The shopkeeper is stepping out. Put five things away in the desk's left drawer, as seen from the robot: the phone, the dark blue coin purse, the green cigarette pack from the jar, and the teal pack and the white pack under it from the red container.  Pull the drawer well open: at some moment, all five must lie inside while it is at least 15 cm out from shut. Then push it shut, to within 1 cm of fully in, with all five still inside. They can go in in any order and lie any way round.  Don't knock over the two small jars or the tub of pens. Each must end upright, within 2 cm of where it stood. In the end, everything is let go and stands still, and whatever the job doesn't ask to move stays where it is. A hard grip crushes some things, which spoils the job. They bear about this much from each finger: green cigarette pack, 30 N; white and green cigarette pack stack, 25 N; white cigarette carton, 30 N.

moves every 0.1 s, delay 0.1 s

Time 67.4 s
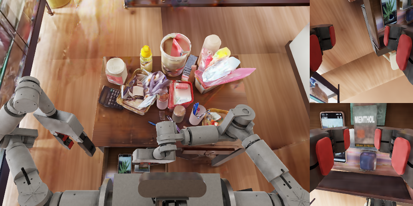C567 R487810300476597504597524500044e578712315 L412772310514595473591477465106e355707306

R478464467487502507478
R475468463485502508480
R474469462484503509500
R474470462484503509500
R474471463484502508500
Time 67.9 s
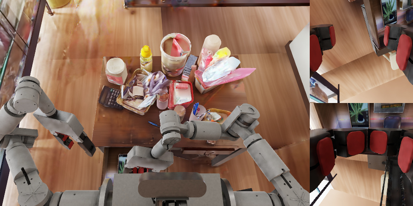C567 R476794283464592483593534490001e579712316 L412772310514595473591477465106e355707306

R473470462484502508499
R473470462484503509499e504513498
R473470462484503509499e505515498
R474470462484503509499
R474470461484503509499
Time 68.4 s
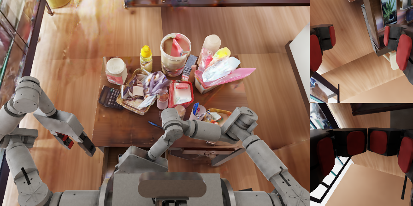C567 R459776261447574458585545472001e580720314 L412772310514595473591477465106e355707306

R485482478490502505499
R496495496
hold
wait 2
R497514503e502508497
R489549505502503501499e507526490
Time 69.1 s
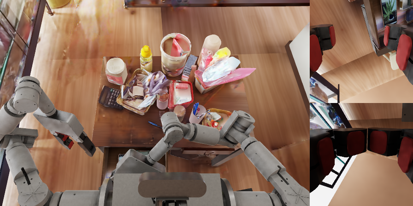C567 R454770252442565451582546465001e581728311 L412772310514595473591477465106e355707306

R486587501504504502499e514544481
R493606489506502502499e517552473
R499594480506500503499e516545471
R502561481504499502499e511529479
R503525489e505513490
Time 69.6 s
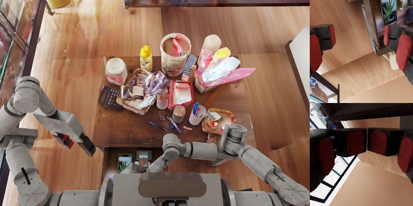C567 R451811249439567458579551466001e586746302 L412772310514595473591477465106e355707306

R499502498
hold
hold
hold
R499500506502500500499
R499501512504500500499
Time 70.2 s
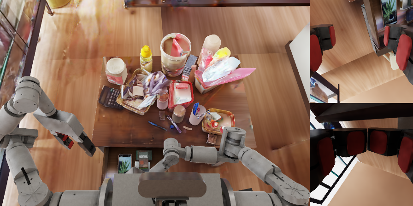C567 R451817246439567458579551467001e587749300 L412772310514595473591477465106e355707306

R498501515505500501499
R498501514504500500499
R499501514504500500499
R499501515504500500499
R498501514504500500499
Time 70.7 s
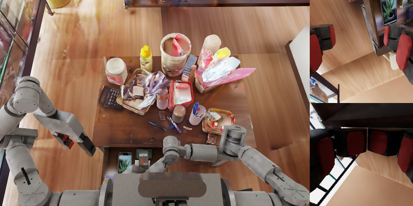C567 R451817252439570462579554471001e587747301 L412772310514595473591477465106e355707306

R498501514505500500499e499501499
R498501515505501500499e500501499
R498501515504501500499
R499501514504500500499
R499501515504500500499
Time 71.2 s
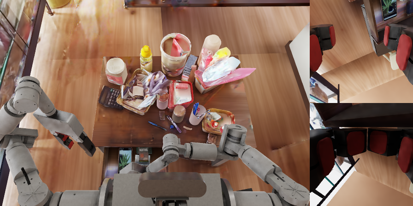C567 R450818260439573469579556476001e586746302 L412772310514595473591477465106e355707306

R498501515504500500499
R498501514505500500499
R499501514505500501499
R499501515504500501499e501501499
R499501515504500500499
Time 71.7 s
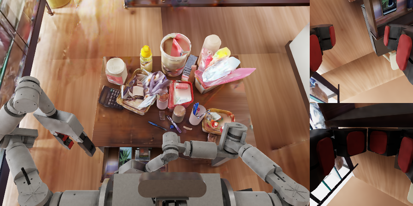C567 R449818267438574475579559481001e586744304 L412772310514595473591477465106e355707306

R499501514504500500499
R499502515504500500499
R498501514504500500499
R498501515505500500499
R498501515505500500499
